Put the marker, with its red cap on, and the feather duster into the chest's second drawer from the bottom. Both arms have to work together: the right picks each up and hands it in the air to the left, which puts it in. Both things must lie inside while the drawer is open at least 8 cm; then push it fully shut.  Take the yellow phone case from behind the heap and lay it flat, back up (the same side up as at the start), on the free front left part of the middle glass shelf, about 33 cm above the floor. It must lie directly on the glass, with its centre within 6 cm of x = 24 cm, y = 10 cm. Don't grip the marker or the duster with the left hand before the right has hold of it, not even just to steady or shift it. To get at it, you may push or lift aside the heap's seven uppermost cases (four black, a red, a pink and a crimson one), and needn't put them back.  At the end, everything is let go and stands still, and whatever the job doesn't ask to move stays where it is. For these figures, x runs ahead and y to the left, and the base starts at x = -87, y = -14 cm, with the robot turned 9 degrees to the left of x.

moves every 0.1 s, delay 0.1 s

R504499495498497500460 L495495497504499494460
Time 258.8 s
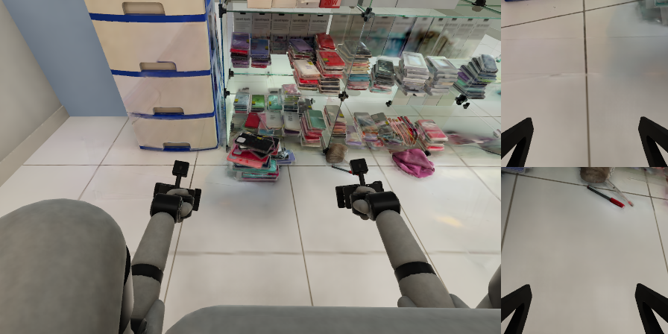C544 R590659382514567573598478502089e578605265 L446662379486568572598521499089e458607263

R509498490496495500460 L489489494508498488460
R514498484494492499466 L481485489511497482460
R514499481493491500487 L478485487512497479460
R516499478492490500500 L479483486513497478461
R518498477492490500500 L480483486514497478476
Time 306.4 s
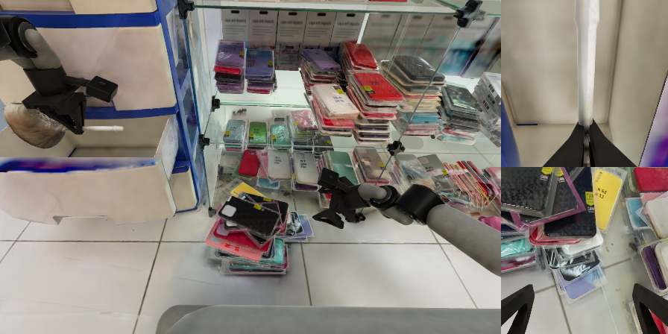C545 R548639353441573535535483592084e607575256 L407580359500600498501498400003e418509271

R520529504496500501500 L503497502
R510517506 L503496502
R499502505 L502497502
R496496503 L502497502
R497498502 L501498501
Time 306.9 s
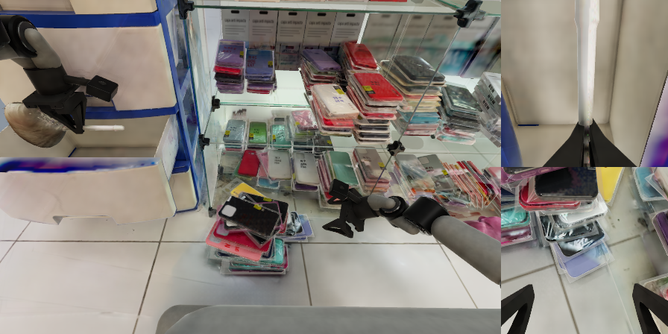C545 R556649352440574532536489593084e605577256 L407579359500600498500498400003e418509271

R497498501
R498499501
R499499501
hold
hold
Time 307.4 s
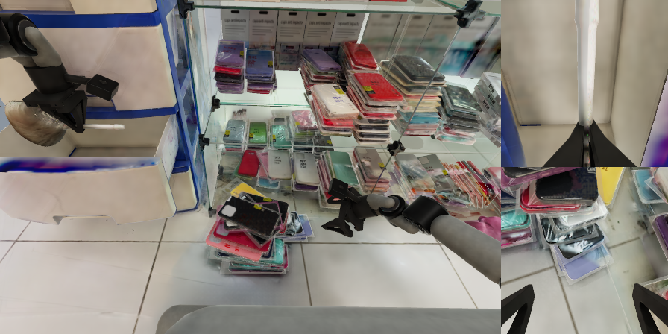C545 R555648353440573532536488593084e605577256 L408579359500600499499499400003e418509271

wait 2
L500517500
L500532499
L500546498
L501552496
L501552497
L499550498
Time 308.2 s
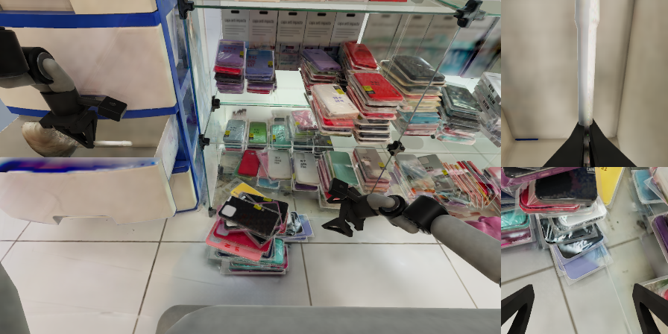C545 R555648353440573532536488593084e605577256 L408593360500600500498500400003e417514273

L497550497
L498550496
L499543496
L499536496
L499529497
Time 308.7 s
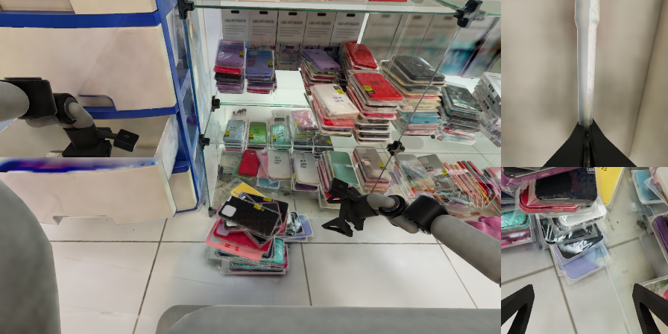C545 R555648353440573532536488593084e605577256 L408612359500600499499499400003e418522278

L499526498
L499518498500499500528
L500511498500499500528
L500509496499499500521
L499506498
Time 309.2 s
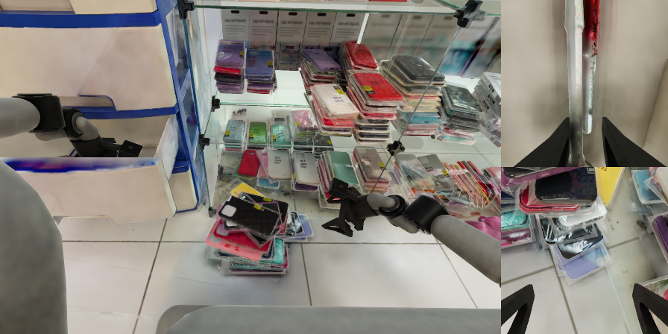C545 R555648353440573532536488593084e605577256 L408619359500600499499499400028e418526280

L499506498
L500505498
L499505498
L498504498
L498503499
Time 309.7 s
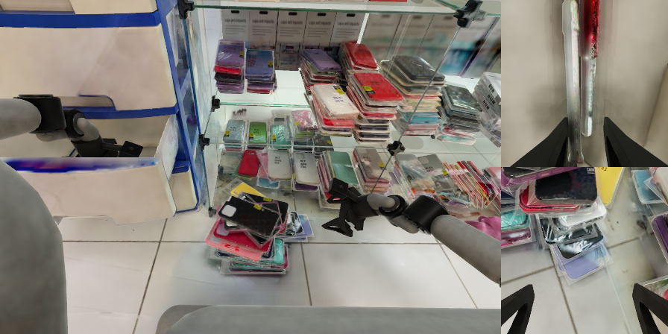C545 R555648353440573532536488593084e605577256 L408619359500600499499499400029e418525280

L499486499
L499468499
L501447501
L496434503e494475480
L496434502e494477480
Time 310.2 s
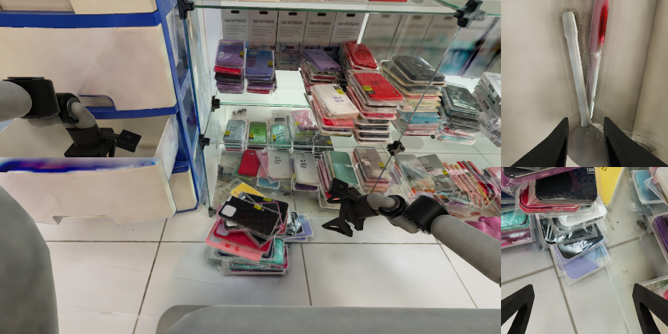C545 R555648353440573532536488593084e605577256 L409607359500600498498498400029e418520277

L497438501
L496449499
L498454502
L501473502
L501488501
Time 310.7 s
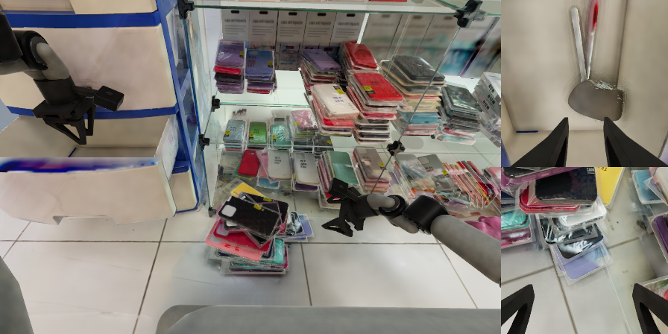C545 R555648353440573532536488593084e605577256 L408583359499600498499498400029e417512271

L501496499
L501498499
L501498499
L500498499
L500498500
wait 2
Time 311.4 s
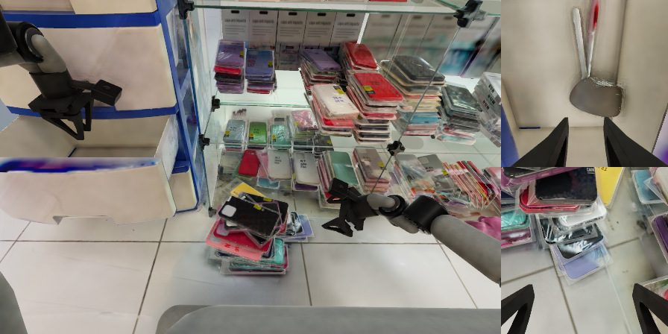C545 R555648353440573532536488593084e605577256 L408582359500600499499499400029e416511270

hold
hold
L493497492507502503471
L486493484513503506471
L475490470519503510484
L470487464522503513500
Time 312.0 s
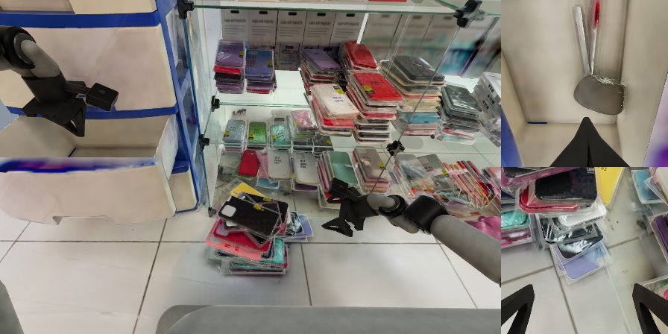C545 R555648353440573532536488593084e605577256 L407580356496599511495511401000e415508261

L474488453523503514500
L477488447523503513500
L490501442522503512500
L499511442521502511500
L514531458517502508500
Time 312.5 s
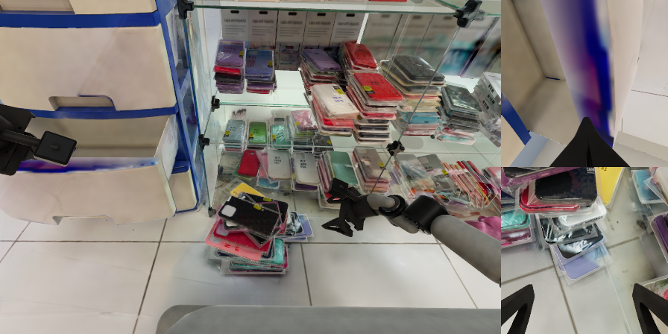C545 R555648353440573532536488593084e605577256 L399578332479585549481546413000e415502228

L519543475515501507500
L519540497511502506500
L521539506506503504500
L512519522504503503500
L506511526
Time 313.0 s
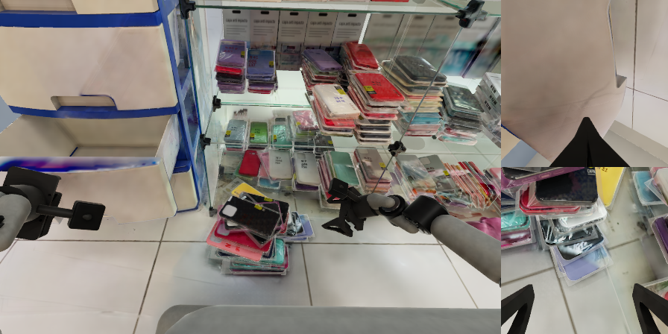C545 R555648353440573532536488593084e605577256 L406593325473570566475561425000e415504226

L499505531
L499501537
L500504544
L500503552
L501503556
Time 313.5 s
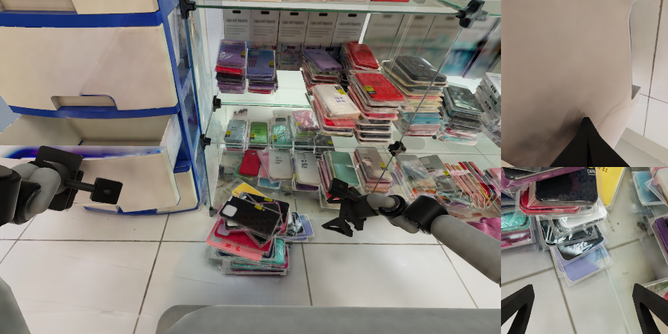C545 R555648353440573532536488593084e605577256 L406595342473570566474561425000e412507242

L501503555
L501503551e497520537
L502502547e498520532
L501504534
L502504524
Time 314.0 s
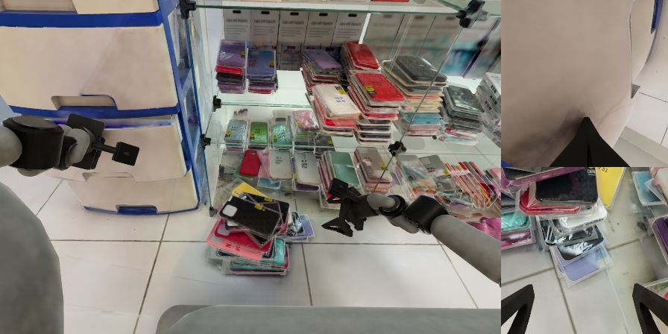C545 R555648353440573532536488593084e605577256 L406595366473570565475561424000e412514260

L502503519
L502503519
L502503518
L502503518
L502503511
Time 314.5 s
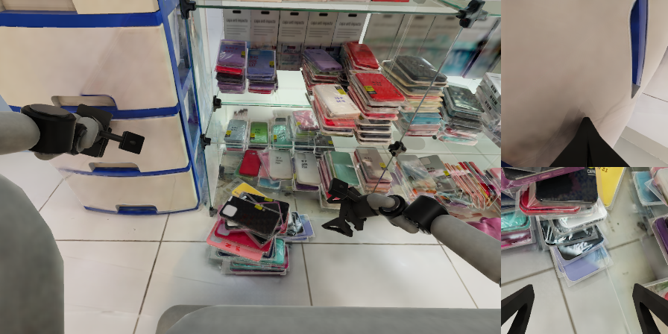C545 R555648353440573532536488593084e605577256 L406595375473570566475561425000e413517266

L503503505
L503501490
L503499476
L502497462
L492491457
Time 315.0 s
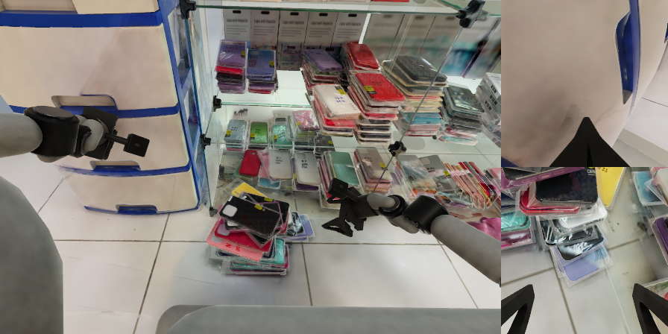C545 R555648353440573532536488593084e605577256 L410595371475571566473560425000e412516263

L493488454
L495487452
L495489458
L494489467
L497493483
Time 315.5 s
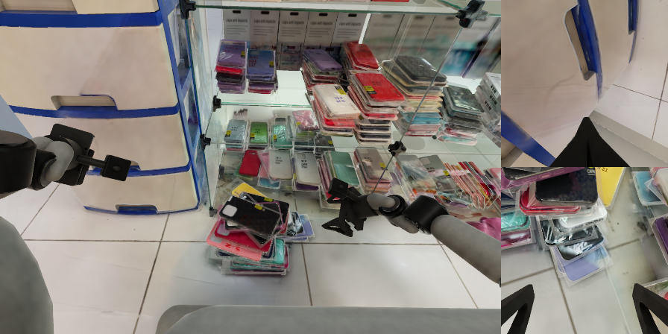C545 R555648353440573532536488593084e605577256 L408591349474571565474560424000e411508246

L498498494
hold
L501502500
L501502500
L501502500
L501502500
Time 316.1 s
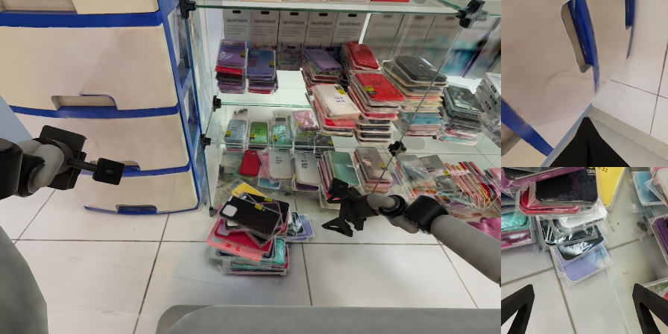C545 R555648353440573532536488593084e605577256 L407589346473571566474560425000e412506242

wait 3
B505501503
B510503505
B514505507
B517506508
B518507508
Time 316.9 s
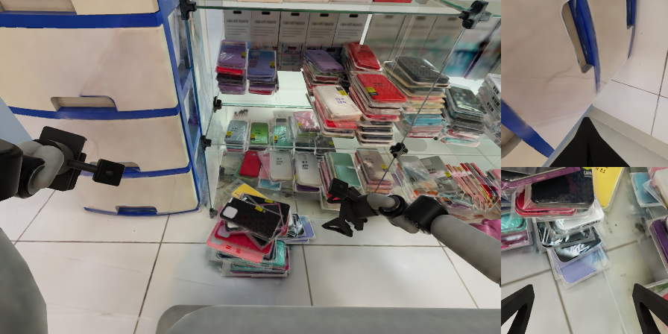C545 R553652352439573530533488594084e606582257 L405594341471571565476560424000e413511237

B518507509
B518508509
B517508508
B517508508
B517508508
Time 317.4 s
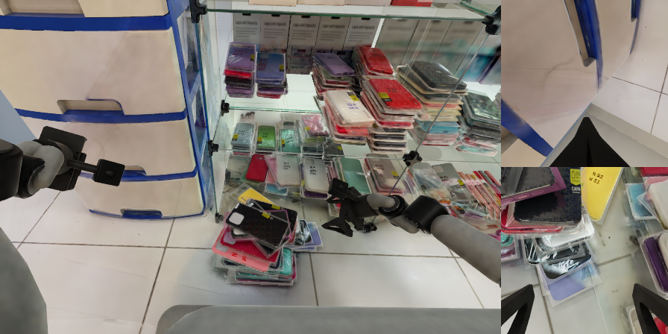C544 R557650357439573530533488594084e610579262 L409591345471571565476560424000e417508241

B518507509
B518507509
B518507509
B518507509
B518508508
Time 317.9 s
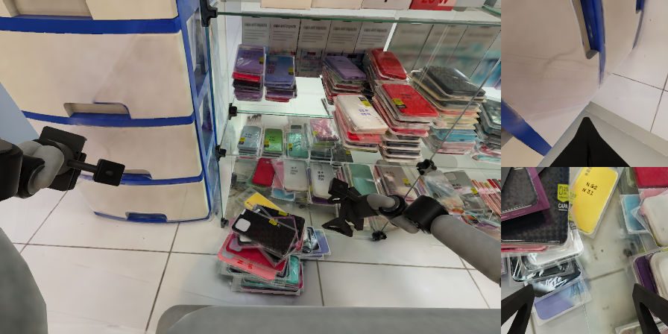C544 R555652357440573531534488593084e607581261 L407593347472571565475560424000e414510243

B518508508
B518508508
B513506506
B509504503
hold
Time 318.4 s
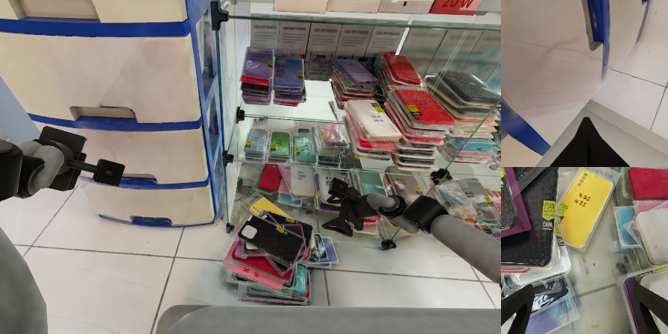C545 R556650354439573530533488594084e608579259 L408591343471571565476560424000e416508238

hold
hold
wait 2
R493505516503500503500
R487510533506500506500
R478512543505502506500
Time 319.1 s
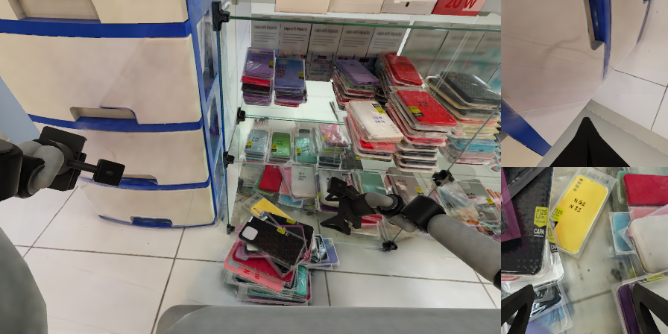C544 R556650359438571533533486593084e606580262 L410590346472571565475560424000e416507242

R472509545504502505500
R464506545504502504500
R461507542503503503500
R458510537501505502500
R456510535499506501500
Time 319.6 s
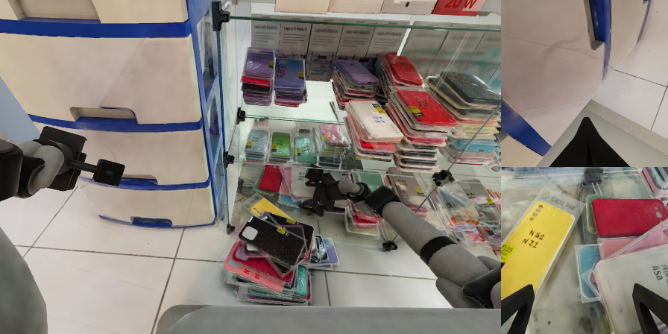C544 R543656380436566540539483591084e587588277 L410590346472571565475560424000e416507242

R455511527497508501500
R456511522496510501500
R461515511495511501500
R465518503494511500500
R471517496494511500500
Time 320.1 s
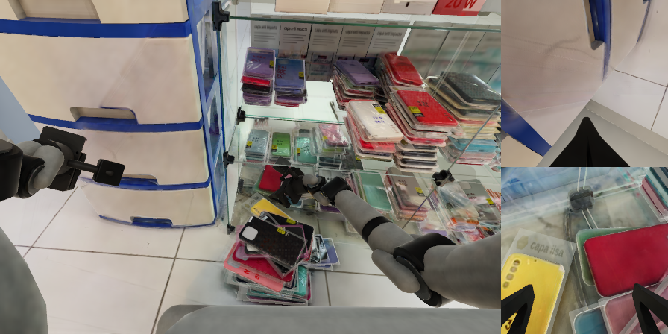C544 R523661390441567545551489585084e568588289 L410590346472571565475560424000e416507242

R476518490493511501500
R482517487494509501500
R484515486495508501500
R484512486495508502500
R484511486495508502500
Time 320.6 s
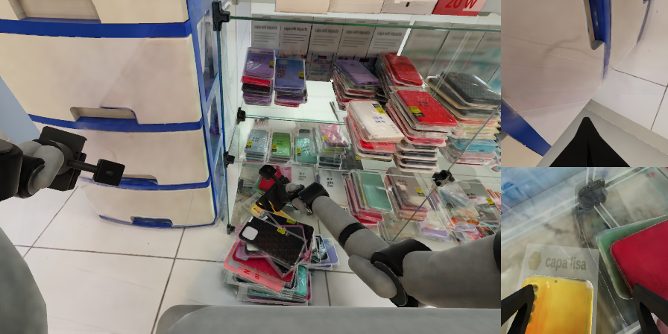C544 R514668386449572547565496576084e560591288 L410590346472571565475560424000e416507242

R490509490497504501500
R494505494
R498503498
R499502498
R499503498
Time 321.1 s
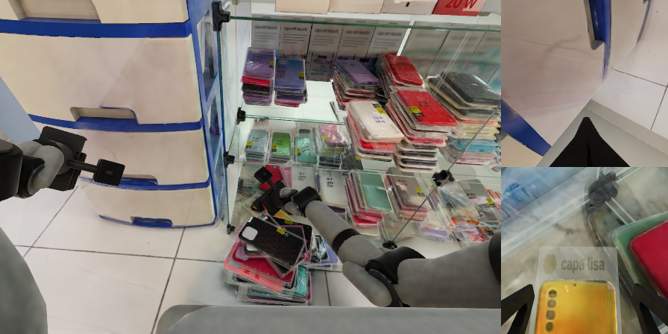C544 R511670384450572547568499573084e559593286 L410590346472571565475560424000e416507242

R499502498
R500502499
R500502499
R501502499
R500502499
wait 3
R503504496498501498500
R506507493496501496500
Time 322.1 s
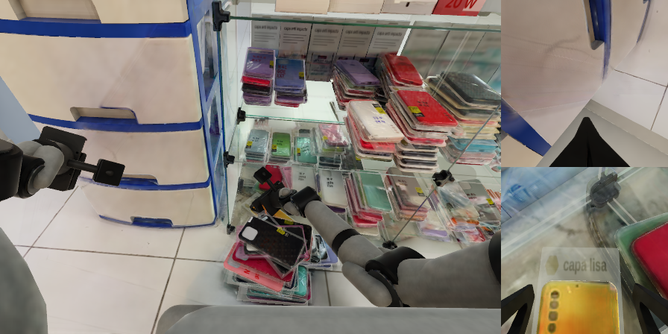C544 R511670383450573547568499573084e558593286 L410590346472571565475560424000e416507242

R505508494496500496500
R503508497497500496500
R501507499497500496500
R499506500497500497500
R499505501497500497500
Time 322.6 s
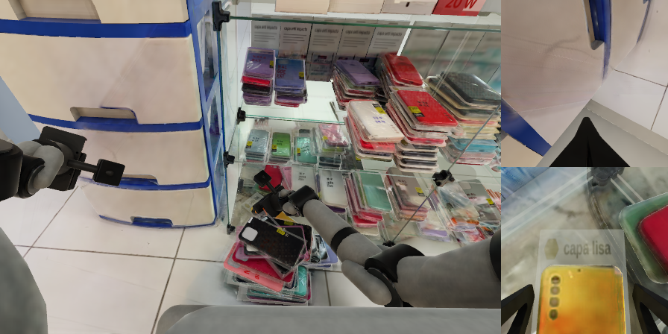C544 R512674381455578543569500572084e558592287 L410590346472571565475560424000e416507242

R500506501497500496500
R501504501
R501501502
R502501502500500500478
R502501502500500500478
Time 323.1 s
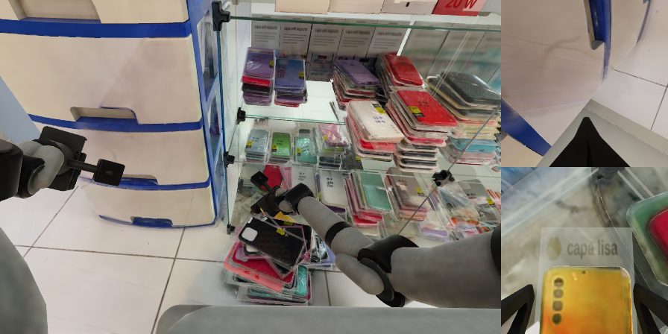C544 R512675380458581540569500572080e556590289 L410590346472571565475560424000e416507242

R502501501500500500487
R501501501500500500492
R501501501500500500492
R501501501500500500492
hold
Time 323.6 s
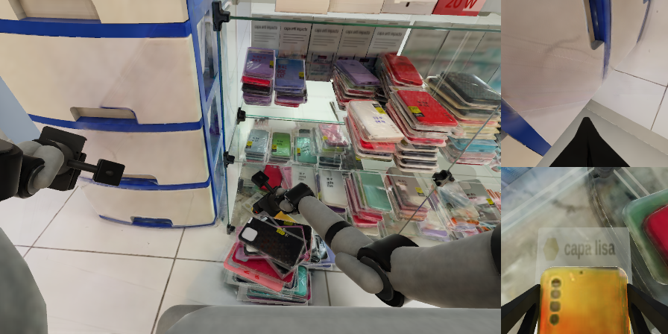C544 R512675381458581540569500572071e556590289 L410590346472570565475560424000e416507242

hold
R500496503503496500490
R501490507506493500490
R503485511508492500490
R501483512508491500490
R499481511509490500490
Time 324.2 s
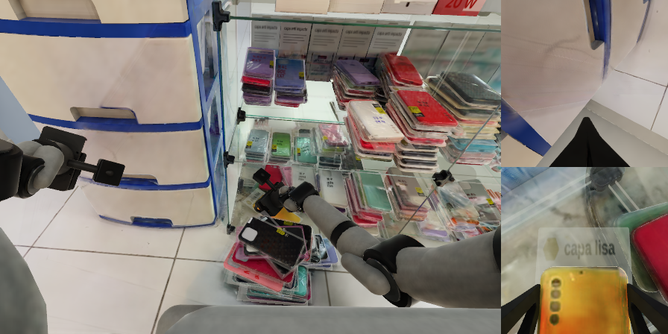C544 R513672384454578543564495577071e559590289 L410590346472570565475560424000e416507242

R499479510510489500490
R501478504511488500490
R502478499512487499490
R503479493512486498490
R504483487511485498490
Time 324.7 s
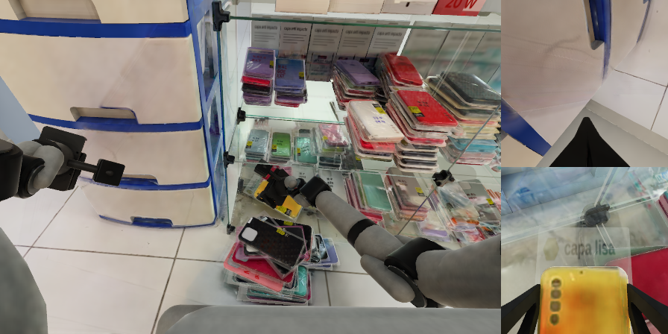C544 R514660387446570547547479585071e567590287 L410590346472570565475560424000e416507242

R506483482511484498490
R508482480512483497490
R507481471513480497490
R508479463513477497490
R504476450510478499490
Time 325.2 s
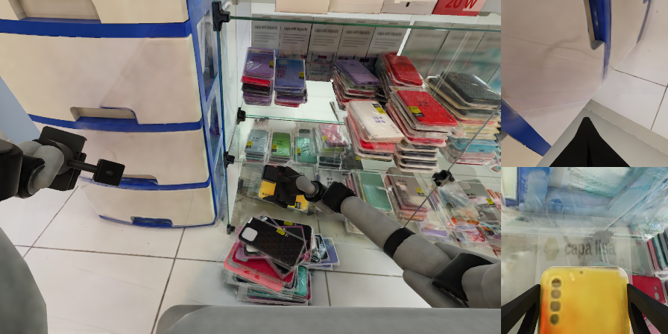C544 R516648378435562544519457588071e583588280 L410590346472570565475560424000e416507242

R500472443506480501490
R491468439498485504490
R486466440492490506490
R483460446488494505490
R483457450485495504490
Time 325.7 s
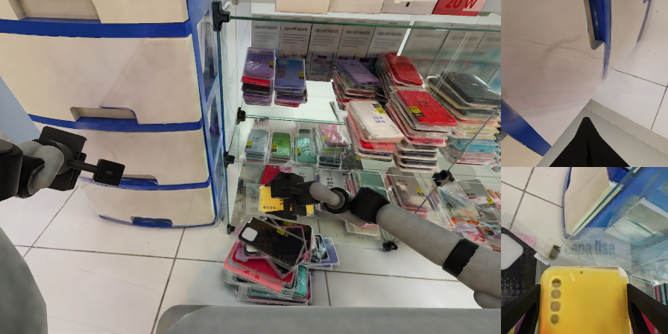C544 R512631353422557527498455589071e601580271 L410590346472570565475560424000e416507242

R485450459482496502490
R487442468482497499490
R489438481484498497490
R490437489485498496490
R494444505487500496490
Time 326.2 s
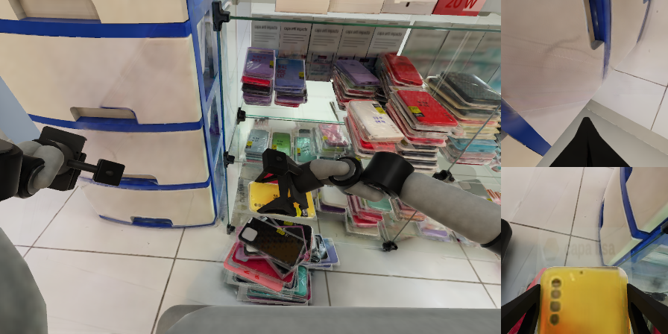C544 R506605337422562505494484599071e608566273 L410590346472570565475560424000e416507242

R494447517490501497490e490471531
R497460533492503498490e485477531
R502471548494505498490
R501486553496505499490
R500495554498505499490
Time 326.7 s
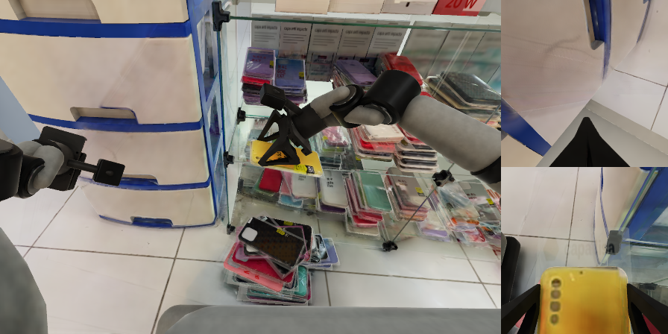C544 R507585353425566501500499600071e602556287 L410590346472570565475560424000e416507242

R499506549500504497490
R499512543500503496490
R496517532500501494490
R494523524500500492490
R493515510500499495490
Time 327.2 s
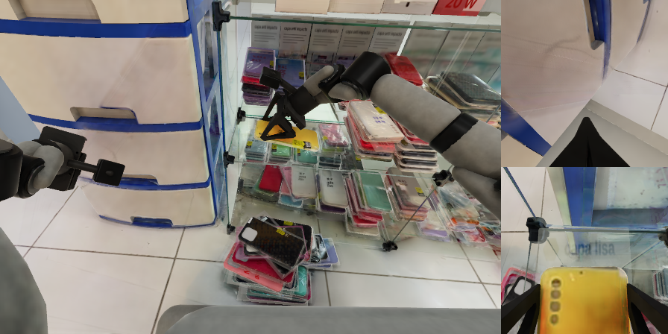C544 R509590376431572506508500600071e591554297 L410590346472570565475560424000e416507242

R494504501
R496499497
R497501497
R497501497
R498501497
R498501498
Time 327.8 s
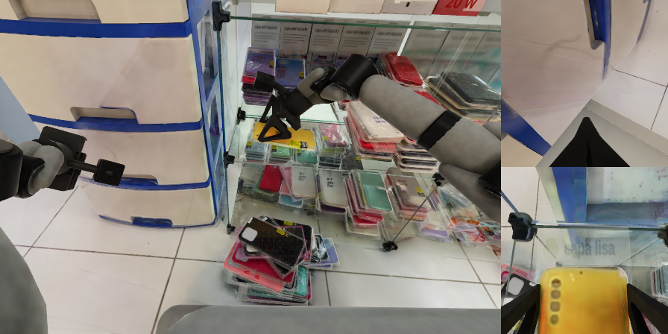C544 R508593378433574506508500600071e587553299 L410590346472570565475560424000e416507242

R498501499
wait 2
R500505499499500497490
R500509499499501494490
R500510501499501493490
R502511503500502493490
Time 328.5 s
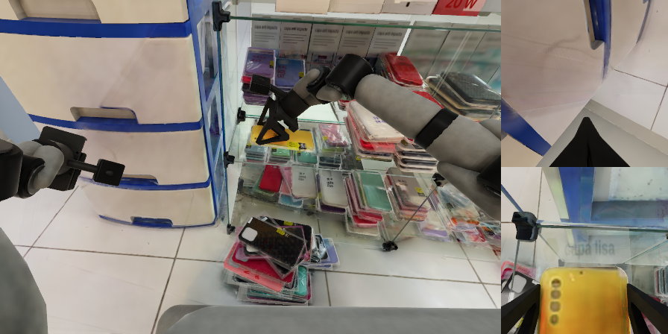C544 R507594377436577504507500600071e586553300 L410590346472570565475560424000e416507242

R502511503500502495490
R501511502500501497490
R503509503
R503505503
R502503503500502499520
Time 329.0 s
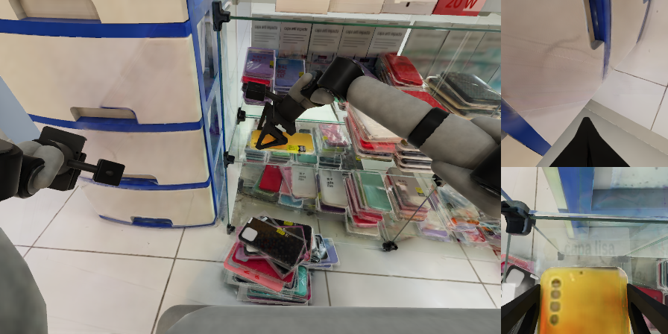C544 R507598377441581504507500600071e585552301 L410590346472570565475560424000e416507242

R502503503500502499520
R502503502501501499516
R503503503
R502503502
R501502502
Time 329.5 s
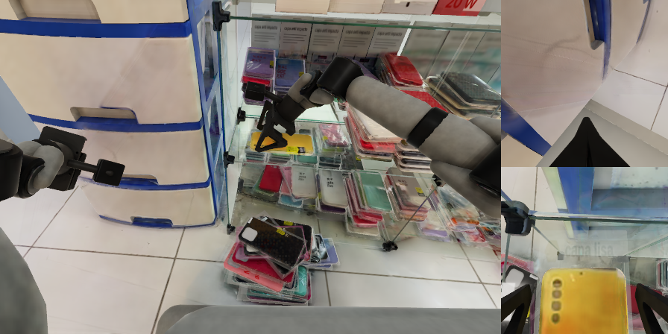C544 R507598377441581504507500600089e584552301 L410590346472570565475560424000e416507242

R501502501
R501502501
hold
R502490499500500504500
R502478497500500507500
R503473483500500508500
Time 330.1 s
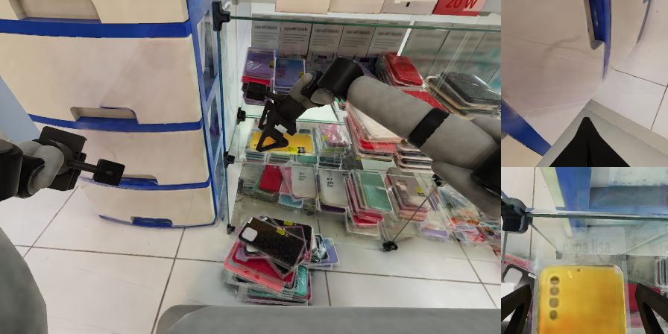C544 R507597377440580505508500600089e586552300 L410590346472570565475560424000e416507242

R504476470500500508500
R504485462500500506500
R507492463500501505500
R505496478
R503499492
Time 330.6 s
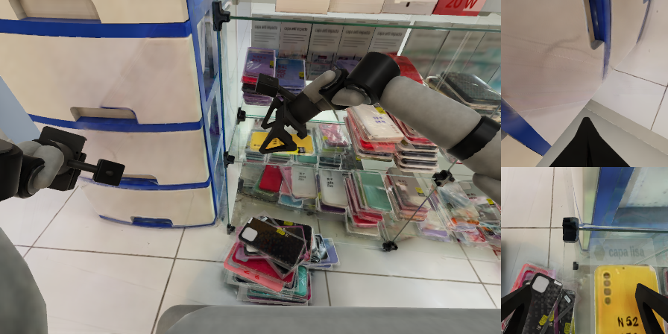C544 R508587363433574506508499600089e597553293 L410590346472570565475560424000e416507242

hold
hold
R500498501
R500498500
hold
hold
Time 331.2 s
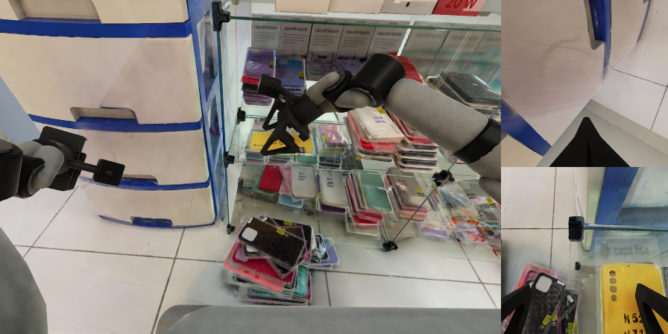C544 R509587362432573506508499600089e598553292 L410590346472570565475560424000e416507242

hold
hold
hold
hold
hold
